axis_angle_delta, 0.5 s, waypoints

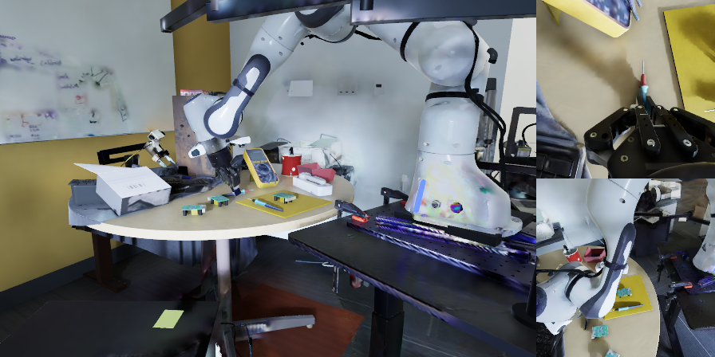R 624 152 15, -4 -41 -91, -100 8 1, 11. Camera -335 761 304, 77 -60 -21, -62 -79 -1

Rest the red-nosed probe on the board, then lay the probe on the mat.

position: -3.3 0.7 5.8; rotation: 0.71 -0.27 -0.65 14.8; gripper: 0.0
